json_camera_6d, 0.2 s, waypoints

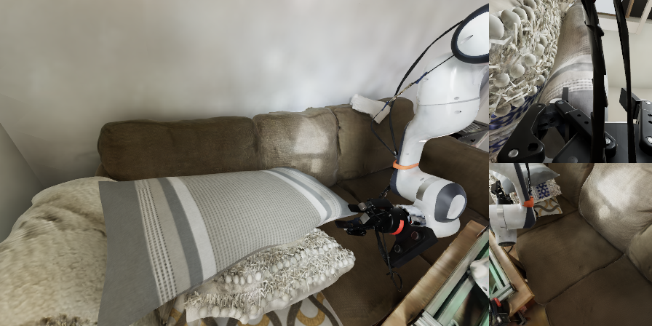R 273 146 545, -98 -11 -18, 20 -76 -62, 69. Camera 937, 6 -82 -57
{"arm": {"position": [0.273, 0.146, 0.545], "rotation": [0.066, 0.638, -0.767, 0.199, -0.762, -0.617], "gripper": 0.069}}

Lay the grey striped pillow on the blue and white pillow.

{"arm": {"position": [0.306, 0.141, 0.555], "rotation": [0.064, 0.638, -0.767, 0.200, -0.762, -0.617], "gripper": 0.089}}
